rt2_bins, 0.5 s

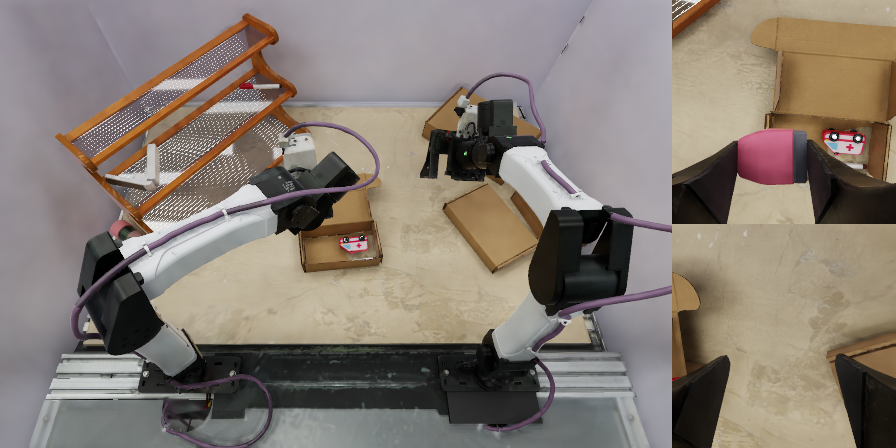R 427 -239 129, 57 29 -77, 11 -96 -28, 87. L 300 76 186, 70 15 -70, 21 -98 0, 53. Camera -114 13 861, 48 -1 -88, 0 -100 1

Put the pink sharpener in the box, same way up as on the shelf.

0 128 128 128 128 128 128 2 125 107 89 128 129 116 143
